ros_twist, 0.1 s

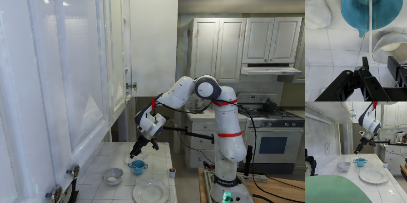R 573 -108 143, 59 17 -79, -29 96 -1, 37. Camera 261 850 758, 17 -96 -23, -99 -17 0

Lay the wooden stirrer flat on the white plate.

twist: {linear: {x: 0.000, y: 0.000, z: 0.000}, angular: {x: 0.00, y: 0.00, z: 0.00}}
gripper: {position: 0.038}
